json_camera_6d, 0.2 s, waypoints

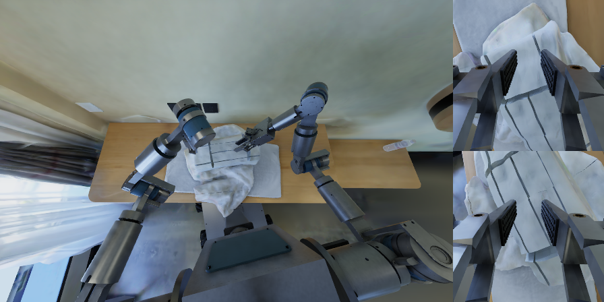R 55 -22 650, -51 30 81, 24 -85 46, 32. L -152 -16 662, -15 24 96, 21 -94 27, 31. Camera 874, 0 -29 -96
{"right": {"position": [0.055, -0.022, 0.650], "rotation": [-0.827, -0.430, -0.362, 0.240, -0.852, 0.465], "gripper": 0.032}, "left": {"position": [-0.152, -0.016, 0.662], "rotation": [-0.967, -0.237, -0.089, 0.207, -0.942, 0.265], "gripper": 0.031}}

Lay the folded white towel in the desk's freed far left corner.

{"right": {"position": [0.069, -0.023, 0.651], "rotation": [-0.829, -0.431, -0.358, 0.242, -0.852, 0.464], "gripper": 0.032}, "left": {"position": [-0.150, -0.017, 0.663], "rotation": [-0.967, -0.240, -0.088, 0.209, -0.941, 0.267], "gripper": 0.030}}
